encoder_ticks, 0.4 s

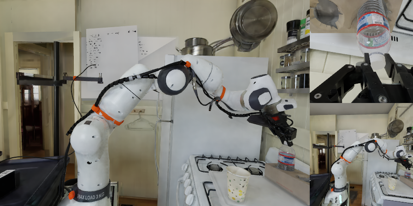R joints -3 39 5 -73 -10 141 11, 858 -5 265, 49 -6 -87, 11 99 -1, 27. Camera 90 -614 476, 20 98 -7, 98 -20 4
2012,2487,2102,1215,1937,3648,2170,27

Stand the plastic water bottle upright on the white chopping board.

2010,2460,2116,1298,1949,3517,2154,0
